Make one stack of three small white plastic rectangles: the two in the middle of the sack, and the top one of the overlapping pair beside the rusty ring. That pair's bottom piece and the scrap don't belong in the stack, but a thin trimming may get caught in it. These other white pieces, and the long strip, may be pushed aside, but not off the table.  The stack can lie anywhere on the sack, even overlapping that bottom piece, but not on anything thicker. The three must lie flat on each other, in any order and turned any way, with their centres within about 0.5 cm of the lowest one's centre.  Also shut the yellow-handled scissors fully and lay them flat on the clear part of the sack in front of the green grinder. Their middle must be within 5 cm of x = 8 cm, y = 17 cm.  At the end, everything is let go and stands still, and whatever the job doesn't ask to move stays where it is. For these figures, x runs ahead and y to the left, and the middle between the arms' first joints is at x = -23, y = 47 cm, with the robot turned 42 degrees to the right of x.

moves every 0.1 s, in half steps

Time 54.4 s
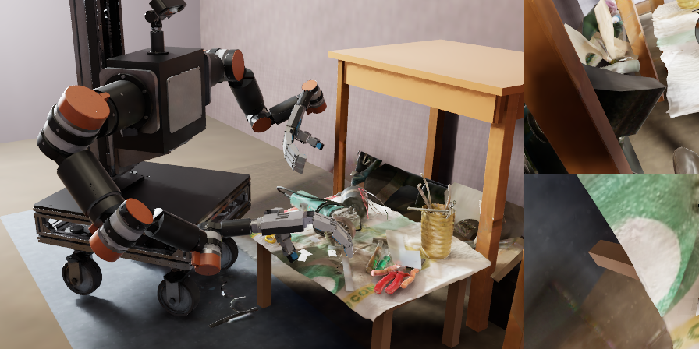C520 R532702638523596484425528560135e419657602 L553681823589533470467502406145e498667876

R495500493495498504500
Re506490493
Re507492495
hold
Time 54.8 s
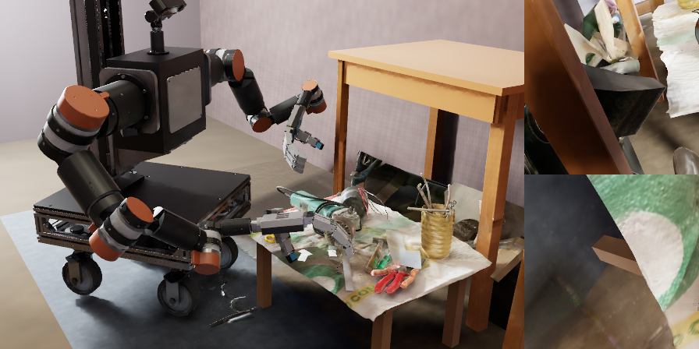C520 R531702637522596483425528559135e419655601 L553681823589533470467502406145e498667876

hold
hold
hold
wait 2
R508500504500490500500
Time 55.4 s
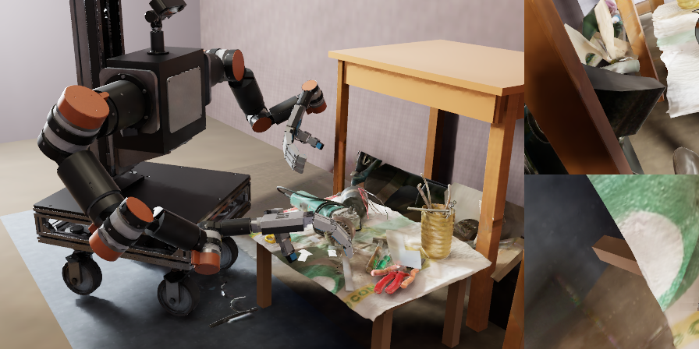C520 R532702637522596483423528558135e420654600 L553681823589533470467502406145e498667876

R514500508500482500500
R522500507498474501500
R528502511498468501500
R528500507497470499500
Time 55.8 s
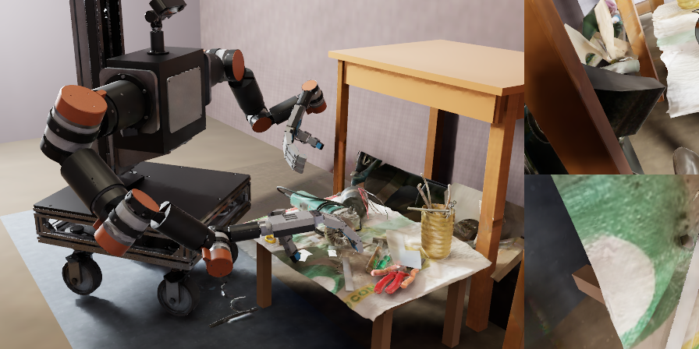C520 R536703641525596490413527541135e425648598 L553681823589533470467502406145e498667876

R524500508497472499500
R514506503496486500500
R506514498496496500500
R501512504e494518513
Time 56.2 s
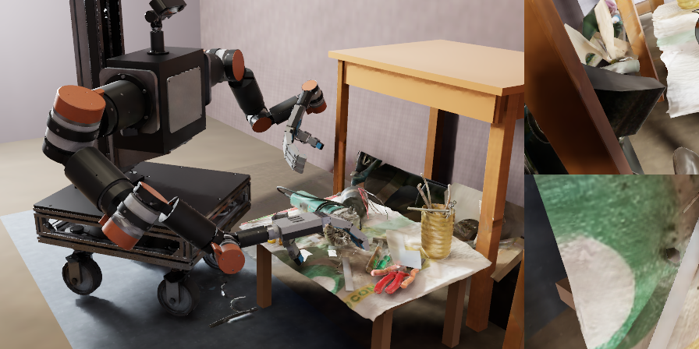C520 R539704642526596490409528531135e429645599 L553681823589533470467502406145e498667876

R503508508e492520512
R503504509
R502500510
R500500500
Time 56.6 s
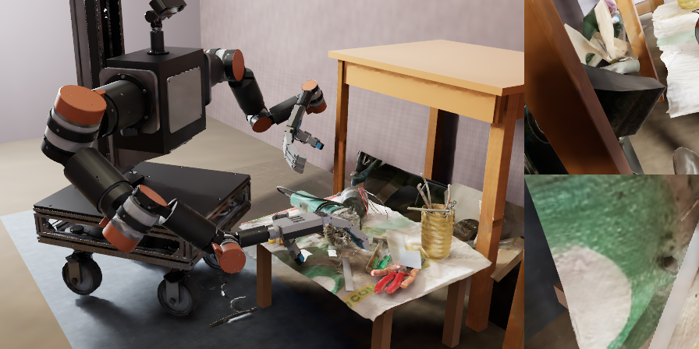C520 R539705643526596491409528531135e428647601 L553681823589533470467502406145e498667876

R500500500
hold
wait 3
R501502504
R500502506
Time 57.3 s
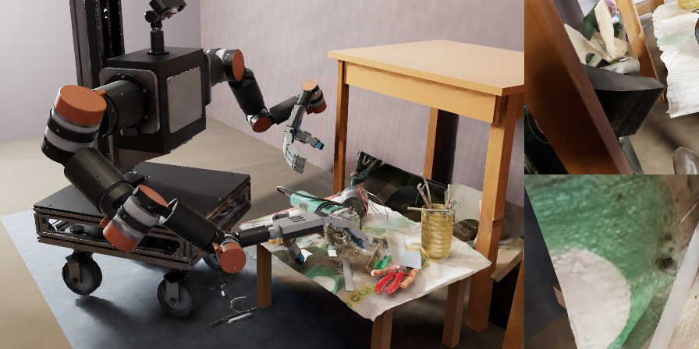C520 R540705643526596490409528531135e428647601 L553681823589533470467502406145e498667876

R501500508
R502500510
R503500509
R503500509e495514508
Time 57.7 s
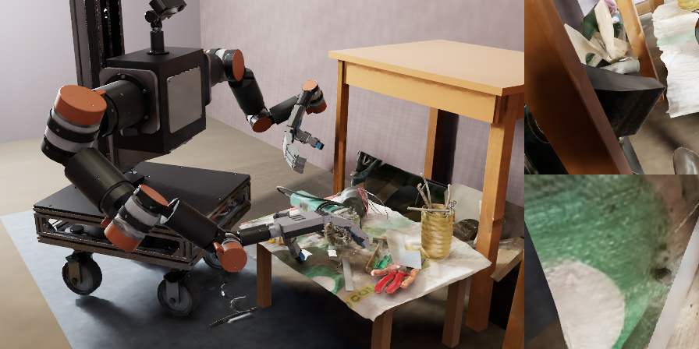C520 R540705645526596490409528531135e429647602 L553681823589533470467502406145e498667876

R500500506e491512505
hold
hold
hold
R501502504
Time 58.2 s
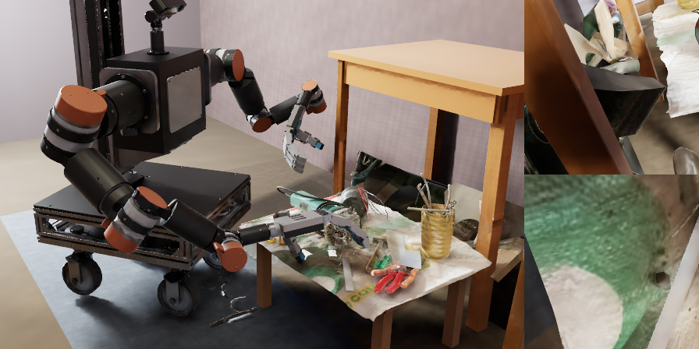C520 R540705646526596491409528531135e428649603 L553681823589533470467502406145e498667876

R503502508
R503500509
R502500510
R502500510
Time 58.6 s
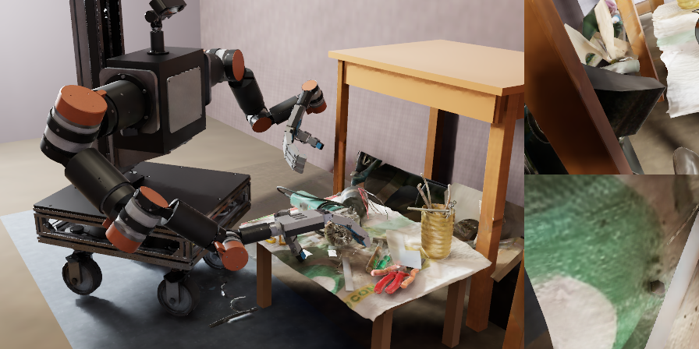C520 R541705648526596490409528531134e428649604 L553681823589533470467502406145e498667876

R502500510
R503500509
R503502509e496512512
R503502509e495512510
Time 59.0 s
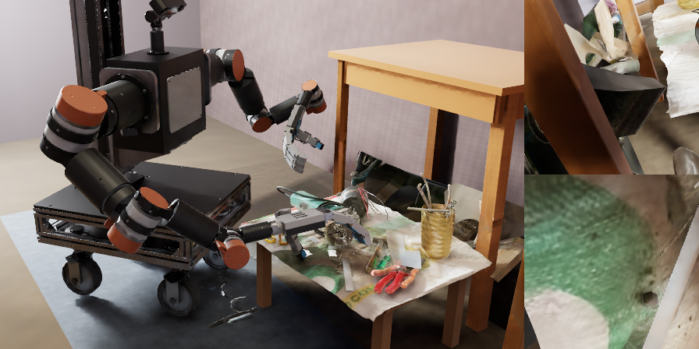C520 R542705650526596490409528531135e428650606 L553681823589533470467502406145e498667876

R502500510
R500500500
R500500500
hold
